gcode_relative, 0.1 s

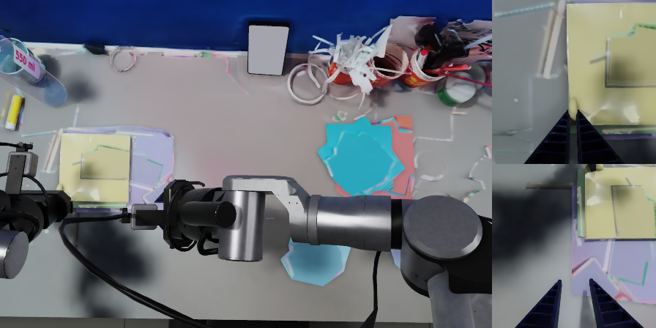R 261 166 41, -3 64 -77, 100 4 0, 35. L 292 376 21, 34 1 -94, 2 -100 0, 10. Camera 286 13 852, 9 -3 -100, 2 -100 3

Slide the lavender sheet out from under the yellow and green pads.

T1 G91 G1 X0.8 Y0.3 Z-1.7 A0.4 B0.2 C-0.5 S35.7
T2 G91 G1 X0.0 Y0.0 Z0.0 A0.0 B0.0 C0.0 S0.0
